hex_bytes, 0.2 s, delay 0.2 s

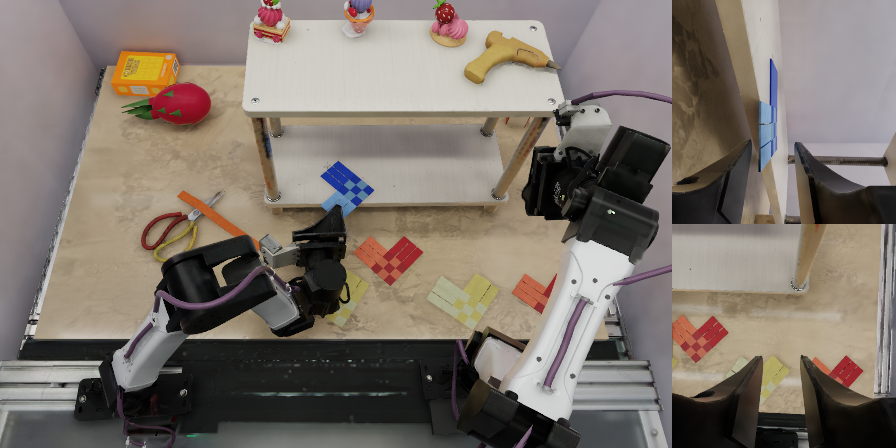R 319 663 403, -4 65 76, 100 0 5, 32. L 4 878 473, -10 7 99, 6 -100 7, 35. Camera 956, 1 89 46, 100 -1 0

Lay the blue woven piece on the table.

800800800800800800A2F8027FB7FE80080080097D
